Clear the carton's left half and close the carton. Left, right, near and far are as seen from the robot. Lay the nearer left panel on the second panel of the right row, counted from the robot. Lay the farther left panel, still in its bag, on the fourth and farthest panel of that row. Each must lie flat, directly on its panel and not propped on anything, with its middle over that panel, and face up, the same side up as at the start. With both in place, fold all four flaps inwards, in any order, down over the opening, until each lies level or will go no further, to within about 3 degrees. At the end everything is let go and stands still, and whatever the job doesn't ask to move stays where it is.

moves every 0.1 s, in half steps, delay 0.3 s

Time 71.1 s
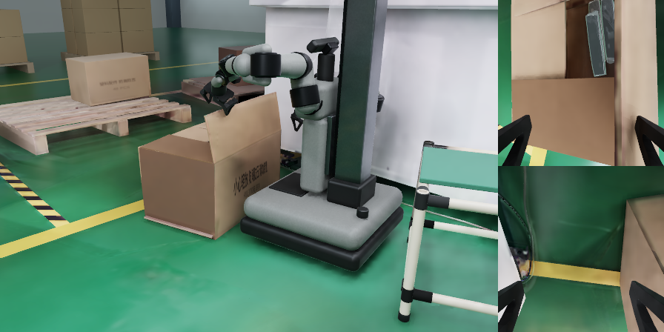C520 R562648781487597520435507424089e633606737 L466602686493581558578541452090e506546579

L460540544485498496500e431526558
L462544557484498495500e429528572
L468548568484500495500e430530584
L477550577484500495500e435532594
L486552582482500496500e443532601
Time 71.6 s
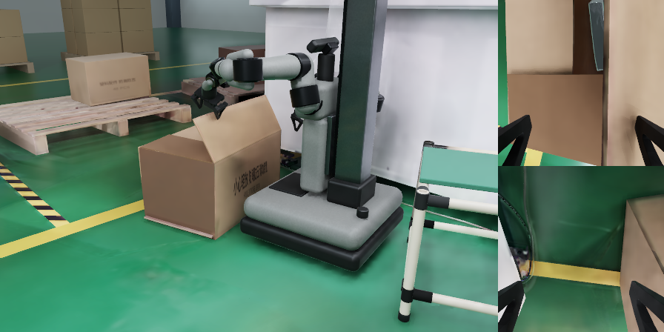C520 R562648781487597520435507424089e633606737 L455610695494587550581534452090e493552591

L497552584480500497500e453532609
L507548584482500499500e466528609
L515542581483500497500e477524604
L520538575484500499500e486522597
L523530565487498499500e494518586
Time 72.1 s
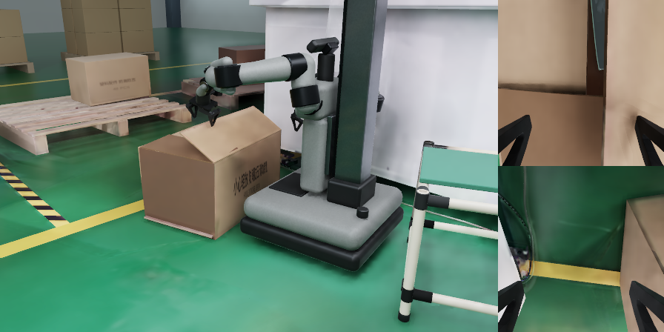C520 R562648781487597520435507424089e633606737 L450623713495593536583524450090e480559614

L523526552489500498500e500514572
L518518539490500500500e503508555
L511510522494500502500e504504532
L506502508e502500513
hold
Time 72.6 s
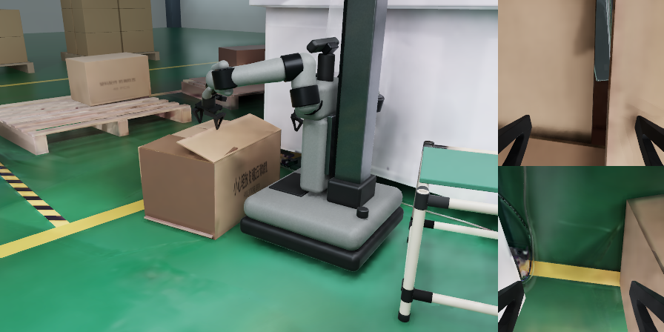C520 R562648781487597520435507424089e633606737 L454631728495597526585518450090e478564633

L495498496
L495500496
L495500496
L495500496
hold
hold
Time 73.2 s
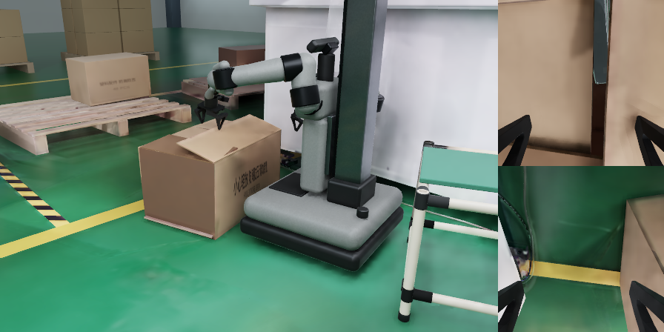C520 R562648781487597520435507424089e633606737 L456631729495597525584518449090e478564636

hold
L500522500
L500544500
L500546500
L506538501
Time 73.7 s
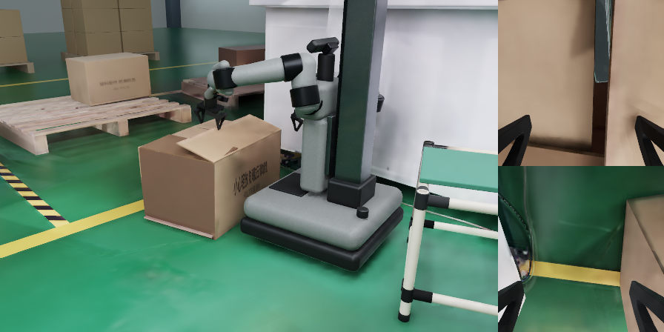C520 R562648781487597520435507424089e633606737 L455631729494597524584518449090e478565636

L505518506
L503510508
L503506508
L502504506
L504492505
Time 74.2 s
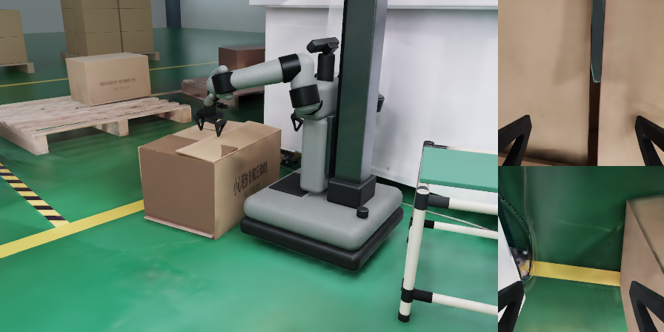C520 R562648781487597520435507424089e633606737 L455639728494597523585517450090e477568636

L504480505
L504460505
L504442505
L504458505
L505480506
L506496505
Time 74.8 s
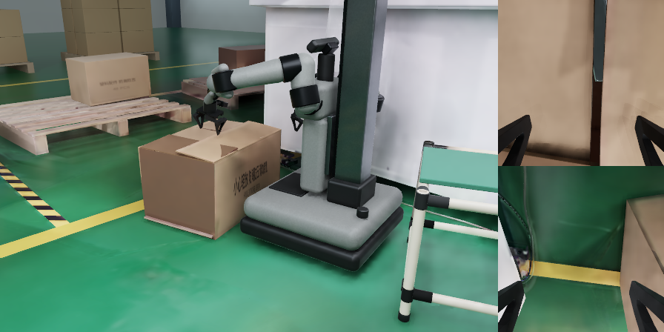C520 R562648781487597520435507424089e633606737 L454634728494597523584518449090e478566636

L507500502
L507500502
L507500502
L507500502
L505498504
L502498503
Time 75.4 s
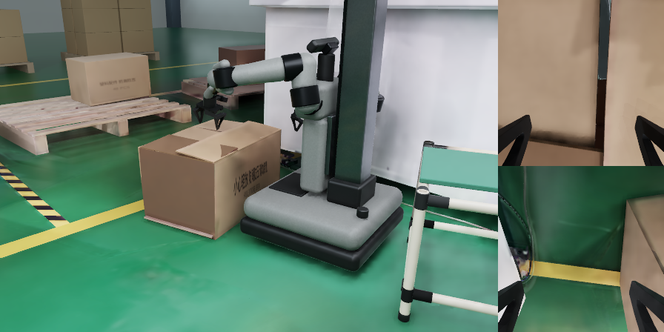C520 R562648781487597520435507424089e633606737 L454631728493597524584519449090e478563636

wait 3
L497468490e503480488
L494400465e516440461
L494338445e530406439
L490344453505498506500e533416444
L497422475e519458471
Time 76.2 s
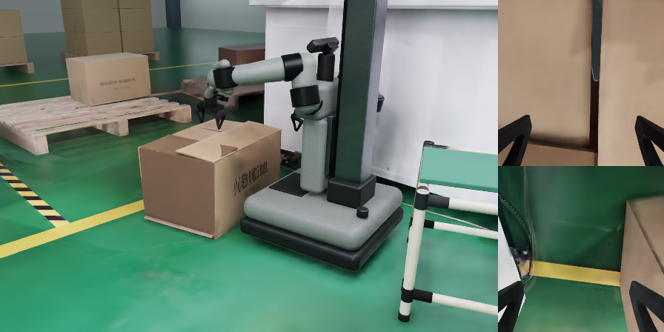C520 R562648781487597520435507424089e633606737 L456626725497597522584514448090e479560633

L501492492
L504516495
L503510498
L502506499
L503506498
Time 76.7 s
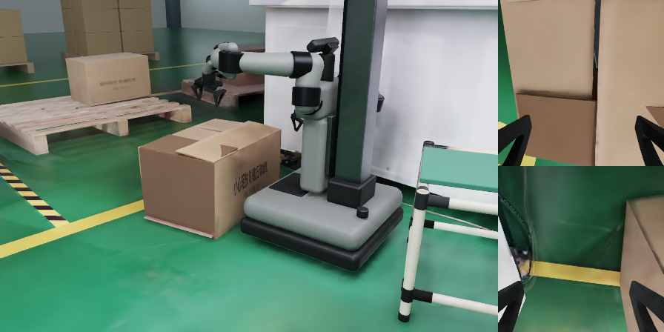C520 R562648781487597520435507424089e633606737 L455605720494596526584519450090e483549626

L500504497
hold
hold
hold
hold
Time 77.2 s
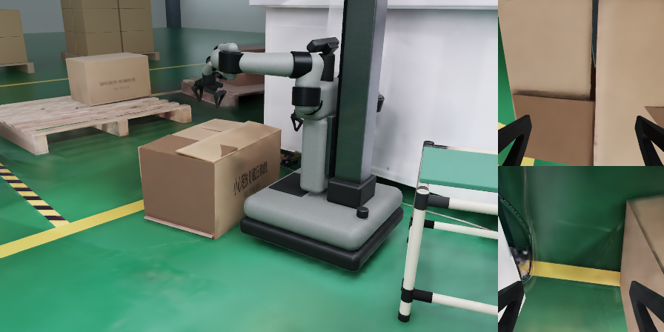C520 R562648781487597520435507424089e633606737 L455605720494597525584518449090e483549626

hold
hold
hold
hold
hold
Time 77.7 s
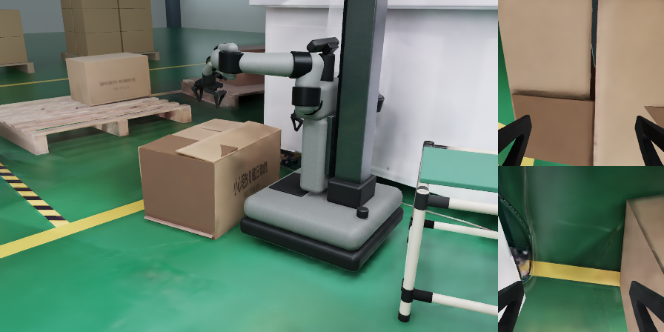C520 R562648781487597520435507424089e633606737 L455606720494597525584518449090e483549626

hold
hold
hold
hold
hold
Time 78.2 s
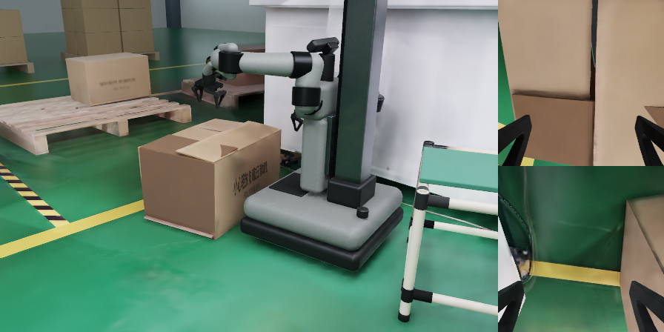C520 R562648781487597520435507424089e633606737 L455606720494597525584518449090e483549626

done
